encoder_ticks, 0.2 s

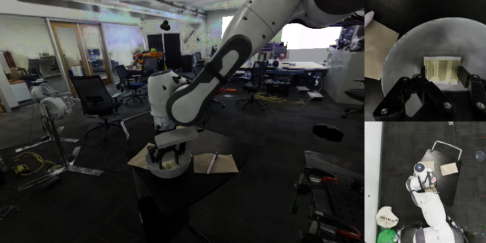R joints -4 45 12 -94 -15 139 54, 677 82 24, 0 0 -100, 64 77 -1, 62. Camera 378 542 455, 41 -81 -42, -90 -43 -4
2003,2563,2187,973,1881,3626,2666,62

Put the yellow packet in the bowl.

2003,2562,2187,974,1882,3622,2665,21
